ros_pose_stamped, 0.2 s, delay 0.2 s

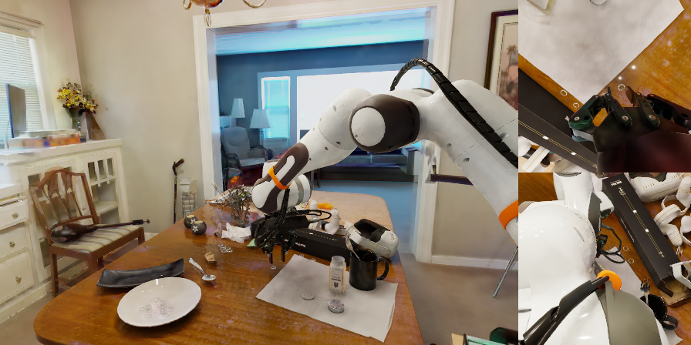R 615 -333 37, 0 -3 -100, 75 66 -2, 39. Camera 225 542 535, 45 -87 -20, -89 -46 -1
pose: {position: {x: 0.6153, y: -0.3331, z: 0.0372}, orientation: {x: 0.410, y: 0.912, z: -0.014, w: 0.004}}
gripper: {position: 0.0387}

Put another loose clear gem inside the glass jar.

pose: {position: {x: 0.6261, y: -0.3269, z: 0.0136}, orientation: {x: 0.422, y: 0.906, z: 0.000, w: 0.001}}
gripper: {position: 0.0380}
